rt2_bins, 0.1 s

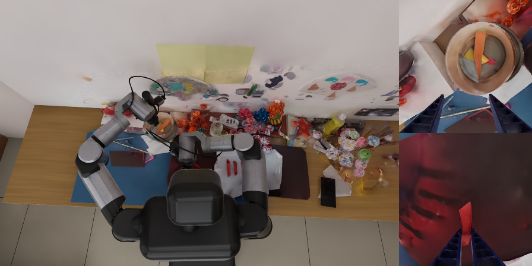R 306 5 53, 0 2 -100, 90 -44 -1, 14. L 520 215 190, 26 0 -97, -68 -71 -18, 62. Camera 7 -46 1308, 35 1 -94, -3 -100 -2

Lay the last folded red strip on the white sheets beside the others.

0 126 117 126 130 130 104 255 128 128 128 128 128 128 102
